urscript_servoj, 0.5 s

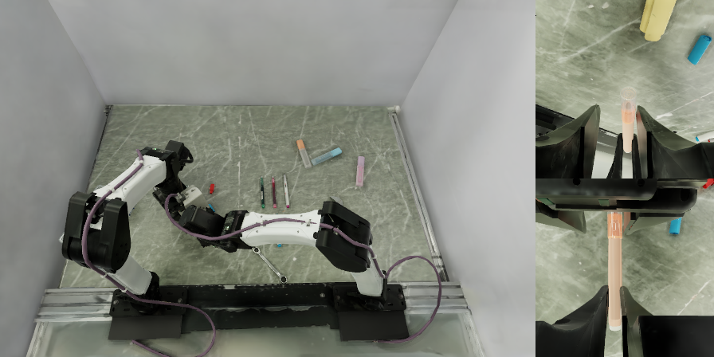R joints 75 116 84 -18 23 25, 183 165 87, 53 46 -71, 66 -75 0, 11. L joints -14 92 62 -62 0 -55, 229 217 84, -2 0 -100, 65 -76 -2, 34. Camera -179 18 968, 52 -4 -85, -3 -100 3
servoj([1.3010, 2.0312, 1.4671, -0.3214, 0.3970, 0.4330]) # right
rq_move(224) # right
servoj([-0.2432, 1.6034, 1.0792, -1.0858, -0.0026, -0.9585]) # left
rq_move(157) # left

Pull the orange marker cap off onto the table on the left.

servoj([1.3005, 2.0338, 1.4609, -0.3117, 0.3938, 0.4309]) # right
rq_move(255) # right
servoj([-0.2511, 1.6117, 1.0596, -1.0277, 0.0003, -0.9816]) # left
